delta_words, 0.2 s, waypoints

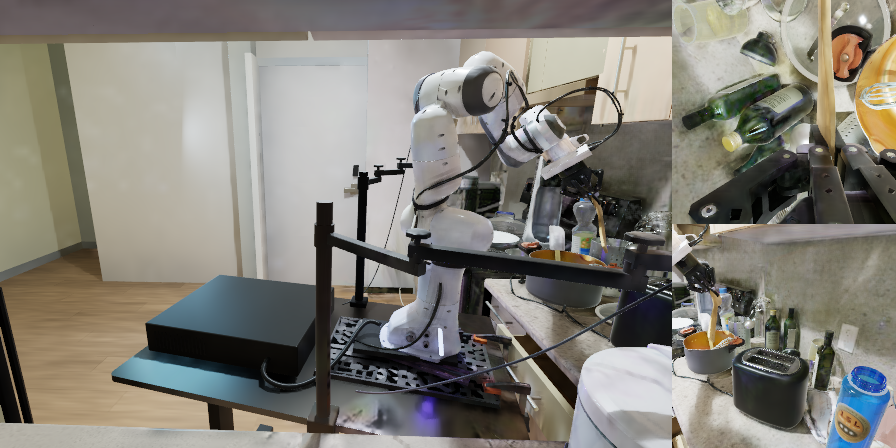R 802 185 1069, 55 79 -28, -60 60 53, 6. Camera 687, 0 23 97, 100 0 0

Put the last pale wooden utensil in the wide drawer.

R left 75 down 46 near 49 tipnear 2 ccw 12 tipleft 20 close 6
